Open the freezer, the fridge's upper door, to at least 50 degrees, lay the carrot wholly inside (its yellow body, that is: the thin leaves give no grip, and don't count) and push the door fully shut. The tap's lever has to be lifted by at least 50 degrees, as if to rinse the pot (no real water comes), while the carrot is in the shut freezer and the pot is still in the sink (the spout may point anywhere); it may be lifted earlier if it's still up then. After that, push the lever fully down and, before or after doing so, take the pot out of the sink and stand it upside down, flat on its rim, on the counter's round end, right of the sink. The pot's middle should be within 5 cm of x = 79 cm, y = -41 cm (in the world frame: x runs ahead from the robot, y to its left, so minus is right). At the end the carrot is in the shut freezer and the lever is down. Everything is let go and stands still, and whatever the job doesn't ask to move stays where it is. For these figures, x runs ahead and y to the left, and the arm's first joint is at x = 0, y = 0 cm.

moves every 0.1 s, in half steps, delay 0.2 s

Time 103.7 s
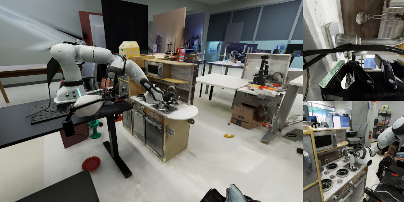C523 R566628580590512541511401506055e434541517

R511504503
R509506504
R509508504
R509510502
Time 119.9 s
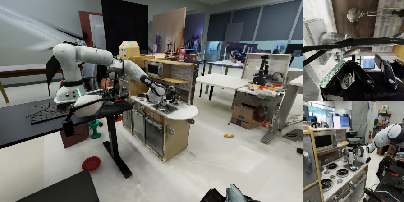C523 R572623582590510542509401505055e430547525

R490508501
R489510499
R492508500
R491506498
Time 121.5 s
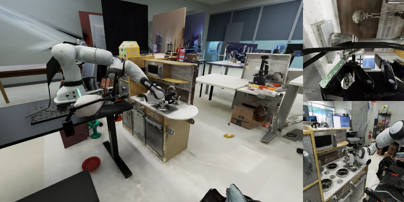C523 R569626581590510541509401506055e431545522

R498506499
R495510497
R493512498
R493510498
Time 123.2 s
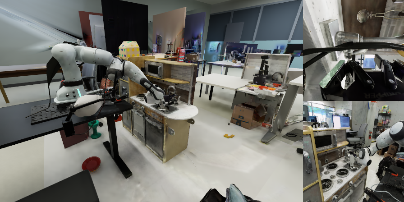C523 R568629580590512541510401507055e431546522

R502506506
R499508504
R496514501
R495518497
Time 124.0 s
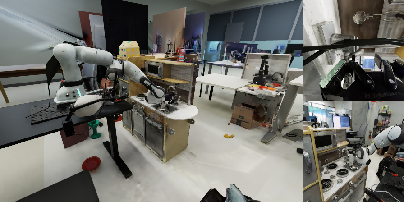C523 R570627582590510542508401506055e429548526

R493518498
R492516502
R491514504
R490516503
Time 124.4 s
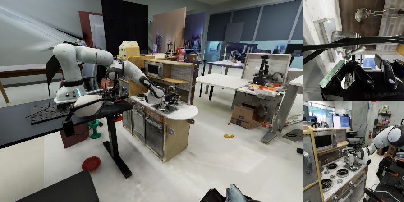C523 R570628581590511541509401506055e428549526

R497508503
R499500504
R503492505
R508484506
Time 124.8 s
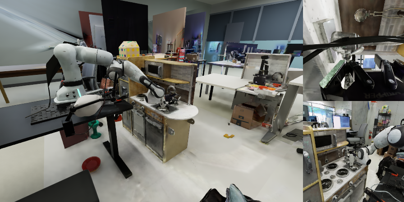C523 R570627581590511542509401506055e428549526

R515470509
R521454511
R522456506
R523456500e500498500
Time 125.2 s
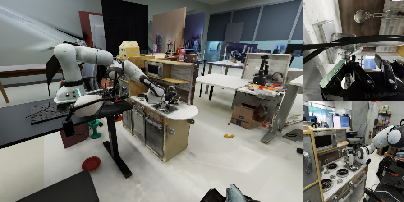C523 R570627582590512542511401506055e428549527

R522460496
R516472492
R515478488
R517478485e502500493
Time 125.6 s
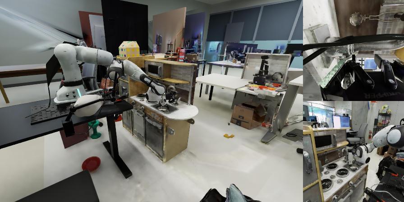C523 R571624584590513542512401505055e428549528

R515478488
R511486493
hold
R497502503
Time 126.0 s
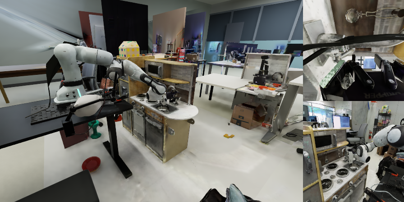C523 R573622582590512542510401505055e428549528

R495506505
R498502507e500500500
R505484505
R508480506
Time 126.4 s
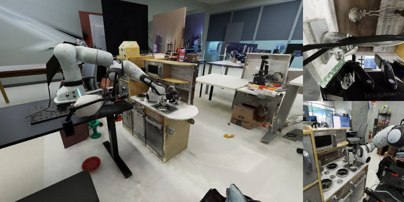C523 R572624582590513542511401506055e428550527

R509478504e504492499
R516468504
R515466502
R515468502
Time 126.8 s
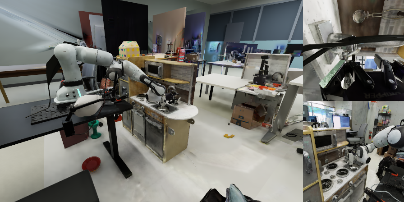C523 R571626582590514542512401507055e427550528

R511476503e504494499
R507484502
R504492501
hold
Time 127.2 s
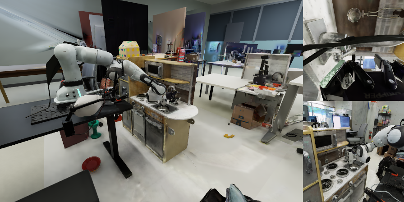C523 R573622582590512542510401506055e428549528

hold
hold
hold
hold
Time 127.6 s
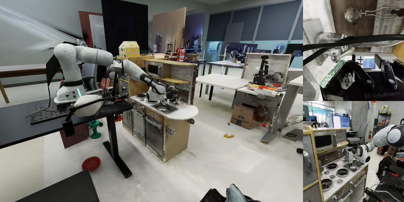C523 R573621582590511542510401506055e428549528

hold
hold
hold
R499504498
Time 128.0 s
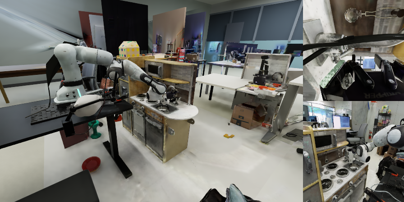C523 R573621583590511542510401506055e428549528

R498504499
R498504499499502502500
R495504497497502505500e519464487
R493504498
R493502496
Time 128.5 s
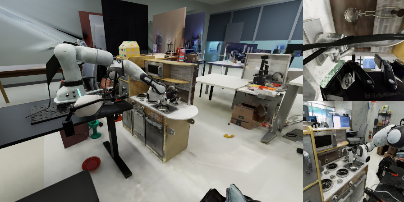C523 R573621582590511542510401505055e428549528

R493496498
R492492500
R490496503
R486502504e521468470
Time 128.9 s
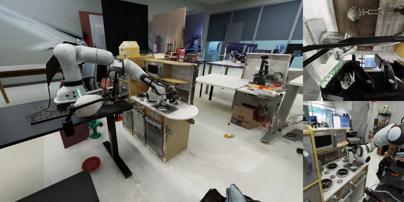C523 R573623581590514540512401506055e429547527

R485506504e517476471
R486506502
R488504501
R489504507498496494500
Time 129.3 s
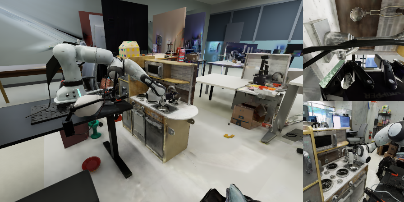C523 R571625581590515540514401506055e431545525

R489502511498496494500
R489502511498496494500
R490498511500496494500
R494494508500496494500
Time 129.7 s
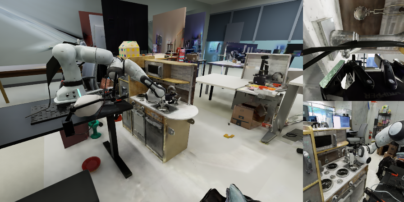C523 R570627580590516540515401506055e431545524

R496492507500496494500
R498490507500496494500
R496488509500496494500
R496488509500496494500
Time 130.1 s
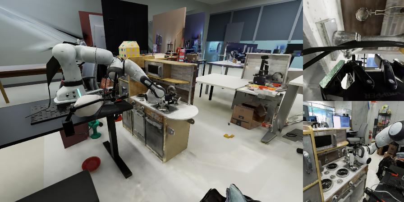C523 R569628580590516540515401507055e431545523

R496492507
R497494505
R499494502
R501494502
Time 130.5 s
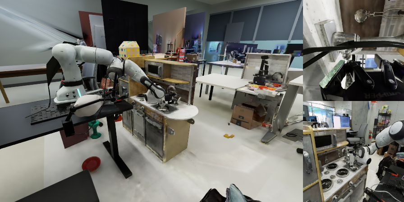C523 R569627581590514541512401506055e431544523

R501496502
R501496502
hold
hold
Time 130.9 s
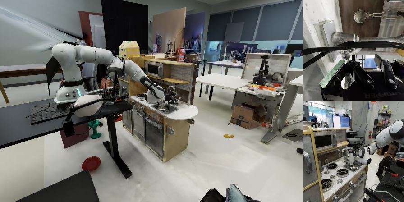C523 R569627581590513541512401506055e432544522

hold
hold
hold
hold
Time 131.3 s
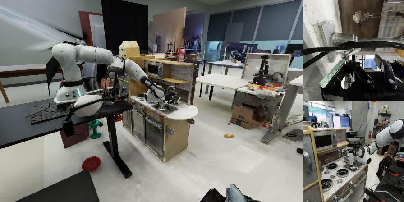C523 R569626581590514542512401507055e432543522

R499506498
R498508499
R498512499
R497514497
R497516497
R495516497
R495516497
R496516499
R497516497
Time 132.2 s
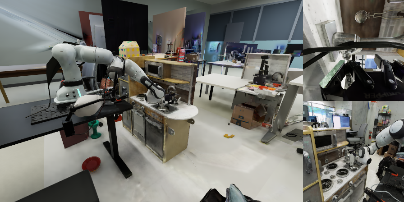C523 R569627581590514542512401507055e432543522

R497516497
R497514497
R499510498
R499508498
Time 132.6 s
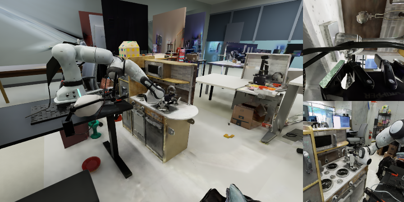C523 R568628581590515542513401507055e432544522

R499508498
R499508498
R499508498
R499508498
R499508498
R499508498
R499508498
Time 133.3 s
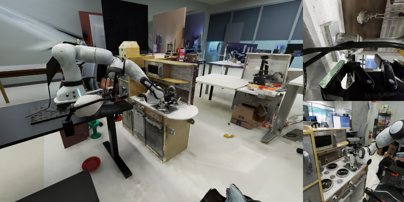C523 R568629581590514542512401507055e432544522

R499508498
R499508498
R499508498
R499508498
R500506500
R499506502
